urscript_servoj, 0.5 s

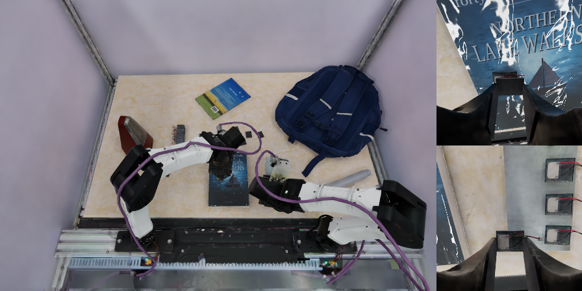R joints 65 72 35 -36 31 70, 150 -125 43, 55 1 -83, -14 -99 -10, 28. L joints -49 104 72 -44 -9 -39, 237 42 53, 26 -8 -96, -16 -99 3, 28. Camera -156 21 970, 49 3 -87, 1 -100 -3
servoj([1.1275, 1.2509, 0.6077, -0.6291, 0.5482, 1.2172]) # right
rq_move(175) # right
servoj([-0.8574, 1.8098, 1.2503, -0.7660, -0.1599, -0.6759]) # left
rq_move(175) # left

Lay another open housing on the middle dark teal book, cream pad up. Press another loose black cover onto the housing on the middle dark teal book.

servoj([1.1298, 1.2509, 0.6077, -0.6292, 0.5482, 1.2172]) # right
rq_move(206) # right
servoj([-0.8571, 1.7809, 1.2187, -0.7415, -0.1766, -0.6823]) # left
rq_move(206) # left
